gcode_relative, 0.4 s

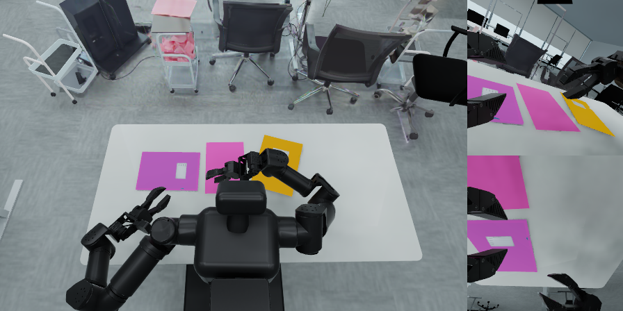R 304 115 146, 1 71 -71, 0 71 71, 49. L 230 326 145, 80 -56 -20, -41 -28 -87, 49. Camera -187 22 1353, 45 -1 -89, 1 -100 1

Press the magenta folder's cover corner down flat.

M2
